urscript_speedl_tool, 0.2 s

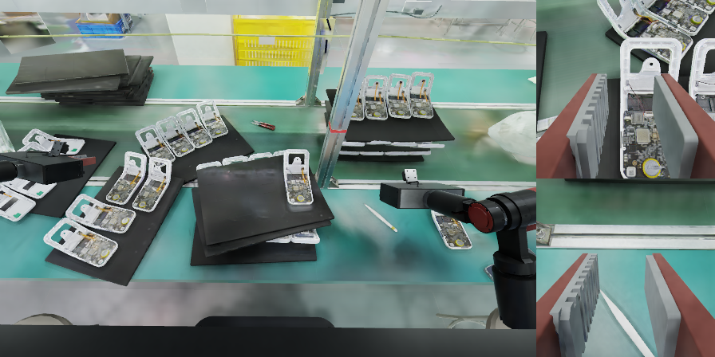R 348 555 409, 1 70 71, 100 -1 0, 22. L -495 526 473, 24 63 74, 96 -4 -28, 21. Base. Head 0 52. Camera 697, 1 79 62, 100 -1 0

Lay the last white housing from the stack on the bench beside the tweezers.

speedl(in_tool([0.067, -0.253, -0.013, 0.01, 0.02, 0.00]), a=5) # right
rq_move(179) # right
speedl(in_tool([0.000, 0.000, 0.000, 0.00, 0.00, 0.00]), a=5) # left
rq_move(180) # left
set_base([0.000, 0.000, 0.00])
set_head([0.00, 0.00])
